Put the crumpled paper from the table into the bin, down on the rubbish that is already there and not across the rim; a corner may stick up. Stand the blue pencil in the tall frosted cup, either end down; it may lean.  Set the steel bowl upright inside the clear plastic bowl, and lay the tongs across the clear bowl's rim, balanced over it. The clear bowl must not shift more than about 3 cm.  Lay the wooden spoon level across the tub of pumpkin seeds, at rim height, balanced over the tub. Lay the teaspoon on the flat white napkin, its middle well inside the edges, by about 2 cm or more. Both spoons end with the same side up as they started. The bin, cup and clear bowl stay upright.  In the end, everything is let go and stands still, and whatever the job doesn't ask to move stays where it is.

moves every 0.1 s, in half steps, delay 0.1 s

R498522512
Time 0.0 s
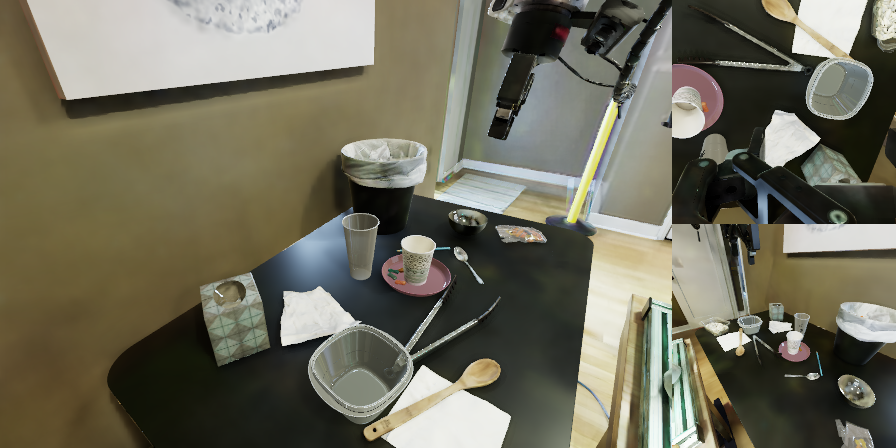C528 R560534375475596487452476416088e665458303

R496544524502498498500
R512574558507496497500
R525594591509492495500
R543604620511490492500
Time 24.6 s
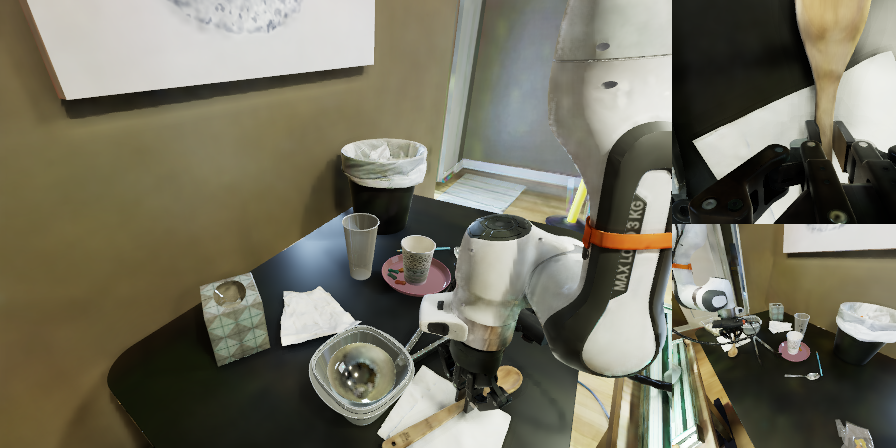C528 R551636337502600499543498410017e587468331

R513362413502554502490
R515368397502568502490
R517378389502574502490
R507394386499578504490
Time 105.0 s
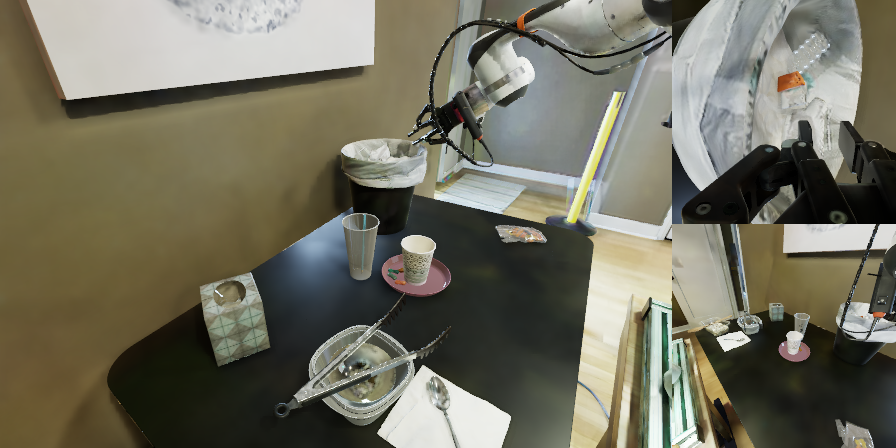C528 R557564509419556516446417511027e638489389

R573414460
R561398455
R538406461
R521420469
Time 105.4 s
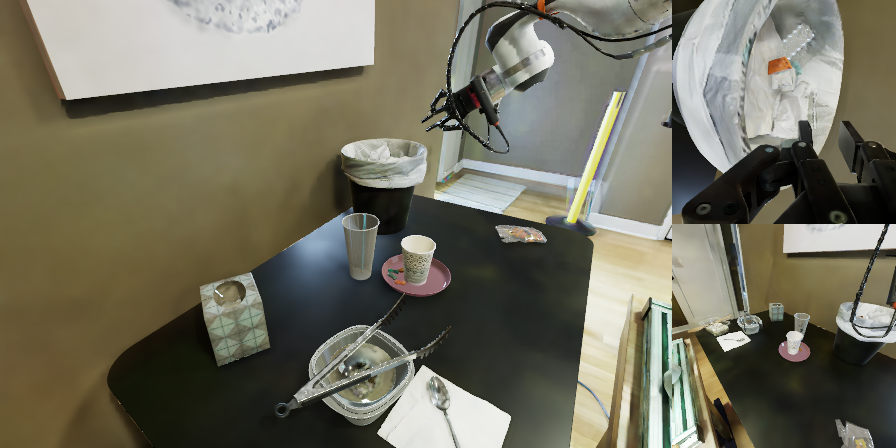C528 R566553510418555517446416510027e642484386

R510454471494500497500
R506480475492500497500
R508496475492500497500
R507502477492500497500
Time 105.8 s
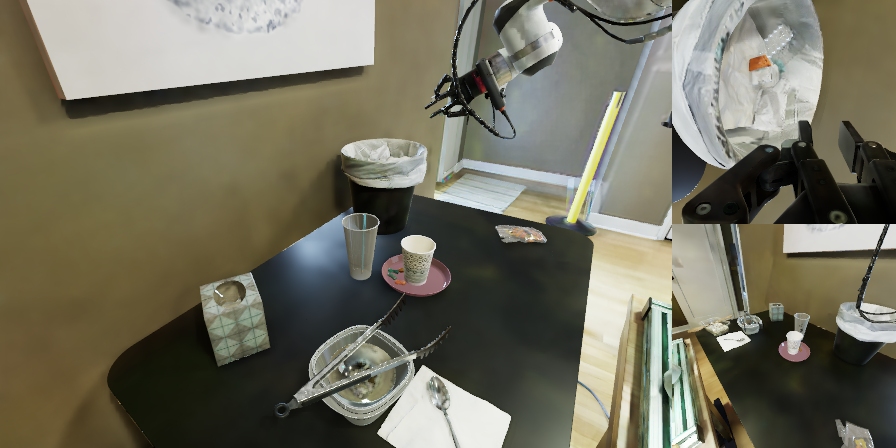C528 R568543509418554518446416509027e642480382

R509502477494498497500
R509502477494498497500
R509502479495500495500
R511500483
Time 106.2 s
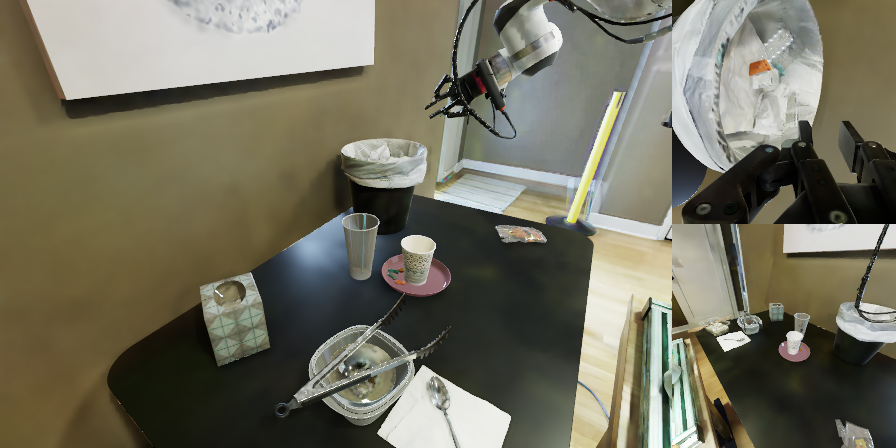C528 R568543508418554517447416510027e642480382

R508500487
R505500493
R503500496
hold
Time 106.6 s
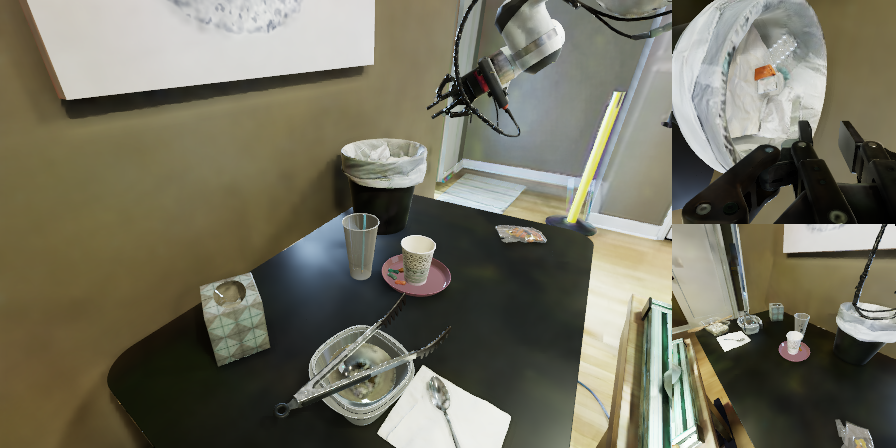C528 R569543506419556516445417512027e642478381

hold
hold
hold
hold
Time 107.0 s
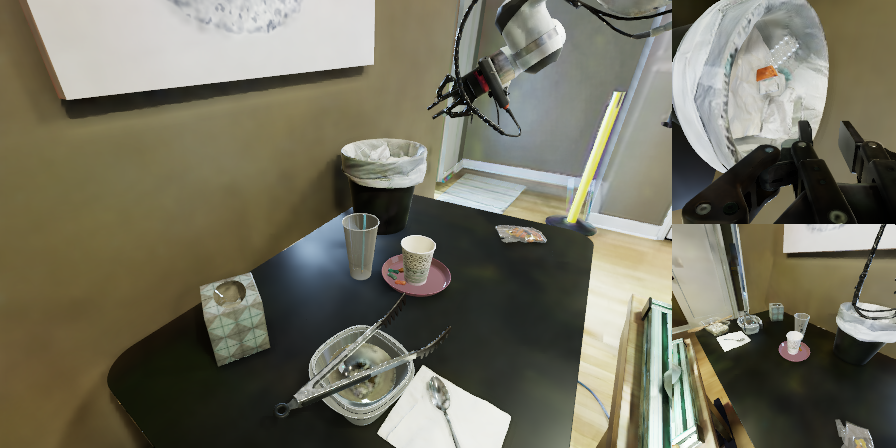C528 R569543505419557516445418512027e642478380

hold
hold
hold
hold
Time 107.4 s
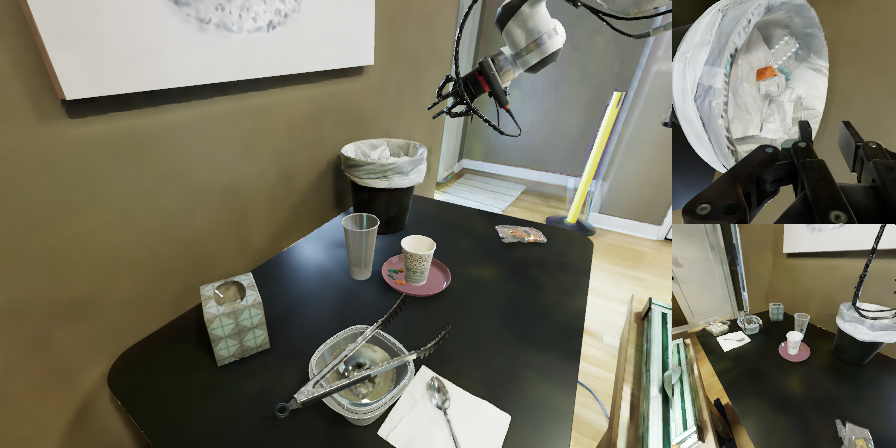C528 R569543505419557516445418512027e642478380

hold
hold
hold
hold
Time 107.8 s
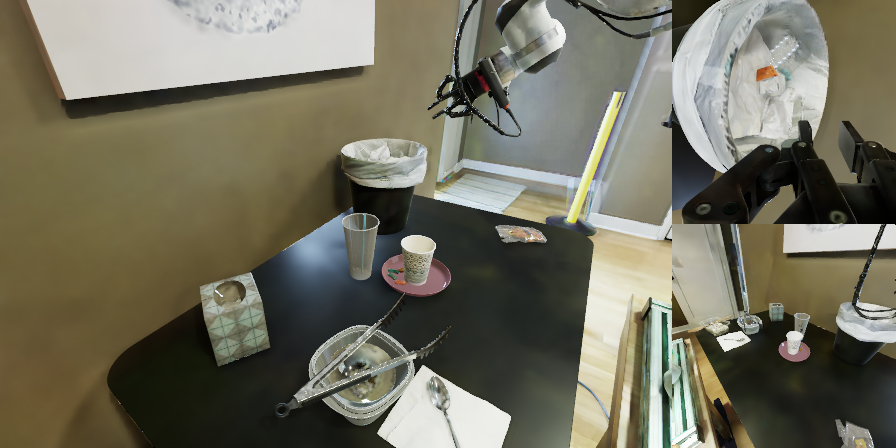C528 R569543505419557516445418512027e642478380

hold
hold
hold
hold
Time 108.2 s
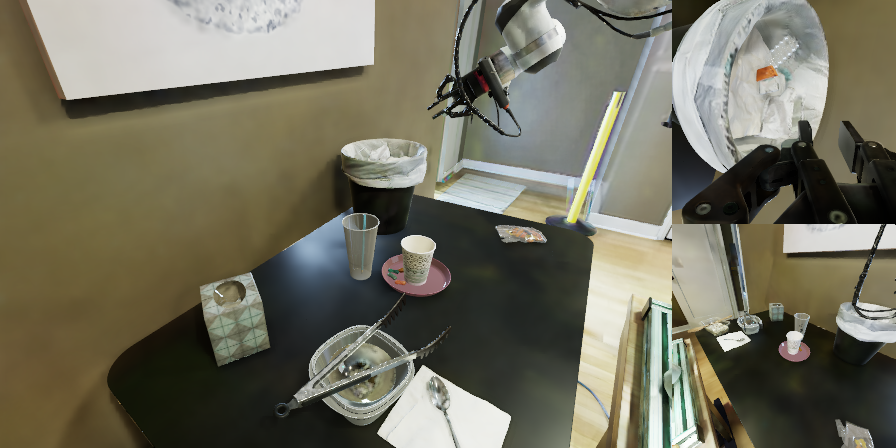C528 R569543505419557516445418512027e642478380

done
